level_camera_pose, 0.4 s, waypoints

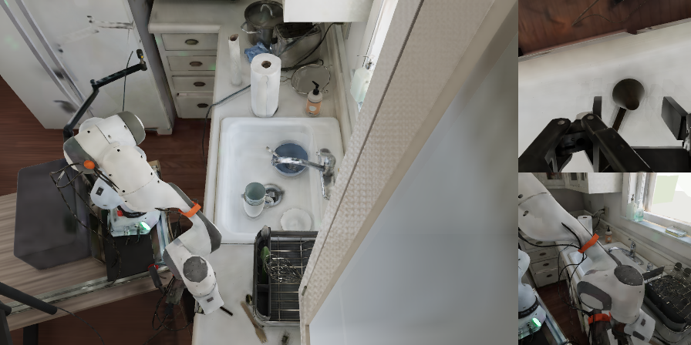R -178 1357 299, -1 100 -1, 23 1 97, 56. Camera 1399, 0 86 52, 100 0 0
R456839325499600499523501597056

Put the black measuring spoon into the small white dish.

R456844325500600500495500600056
